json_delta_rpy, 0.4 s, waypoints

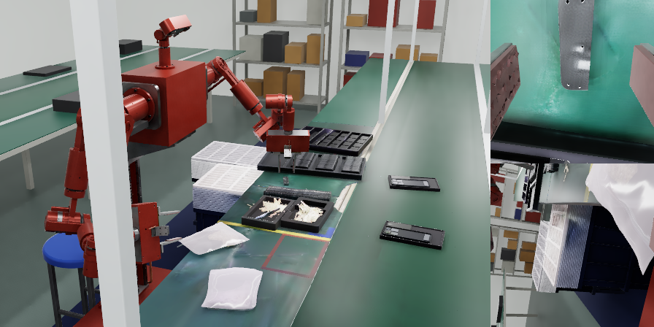R 189 -337 94, 27 93 -24, 18 -29 -94, 74. L 347 319 65, -8 24 -97, -95 -31 0, 50. Camera 896 -1679 841, -32 88 -34, 94 34 0

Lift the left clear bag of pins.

{"right": {"position": {"x": -15.1, "y": 30.4, "z": -80.1}, "rotation": {"roll": 13.0, "pitch": 12.2, "yaw": -16.7}, "grip": 0.80}, "left": {"position": {"x": 0.0, "y": -0.1, "z": 0.0}, "rotation": {"roll": 0.0, "pitch": 0.0, "yaw": -0.1}, "grip": 0.53}}
